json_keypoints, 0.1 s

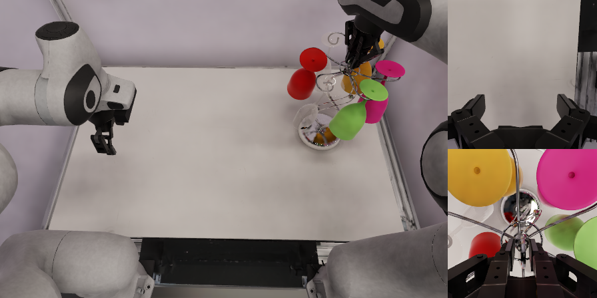R 523 -316 357, -2 0 -100, -93 -37 2, 17. L 318 304 273, -3 0 -100, -100 3 3, 85. Camera -98 9 947, 50 2 -87, 3 -100 -1
{"right": {"points": [525.2, -315.8, 477.4, 540.0, -309.1, 357.1, 505.5, -323.0, 357.8]}, "left": {"points": [321.5, 303.0, 393.2, 265.8, 305.3, 274.7, 370.7, 301.9, 271.8]}}

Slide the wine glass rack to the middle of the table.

{"right": {"points": [527.6, -316.3, 502.1, 537.3, -312.8, 382.1, 518.7, -320.3, 382.1]}}
